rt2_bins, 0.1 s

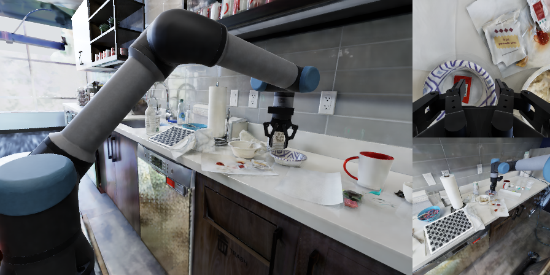R 775 1 89, 0 0 -100, -43 90 1, 45. Camera 18 -437 287, 62 75 -22, 77 -63 4

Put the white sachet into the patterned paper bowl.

0 109 134 125 128 127 144 121
